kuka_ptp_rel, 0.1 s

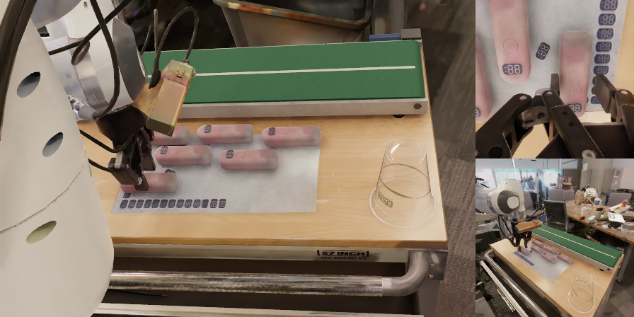R joints -4 13 21 -140 -10 151 -64, 452 155 34, -1 1 -100, -100 -2 1, 40. Camera -120 -195 697, 66 22 -72, 15 -98 -16

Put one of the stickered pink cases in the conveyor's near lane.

PTP_REL {A1 0.23, A2 0.64, A3 -0.32, A4 0.07, A5 -0.53, A6 0.51, A7 0.38}
GRIP(40.3)
